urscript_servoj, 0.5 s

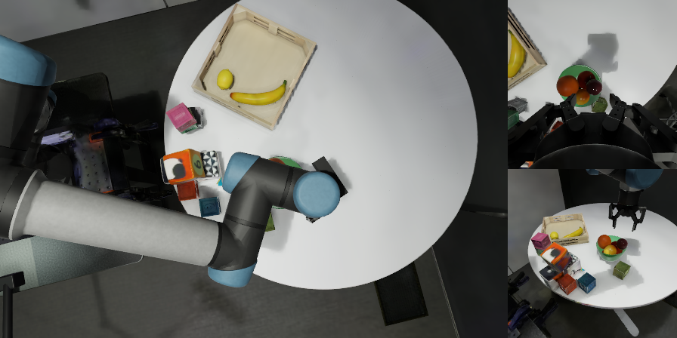R joints -210 -57 82 -115 -90 -49, 666 -223 189, 0 0 -100, 34 -94 0, 69. Camera 562 -201 990, 2 8 -100, 97 -22 0
servoj([-3.6574, -0.9872, 1.4277, -2.0116, -1.5686, -0.8638])
rq_move(47)

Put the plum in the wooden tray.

servoj([-3.6663, -0.9789, 1.4131, -1.9992, -1.5695, -0.8623])
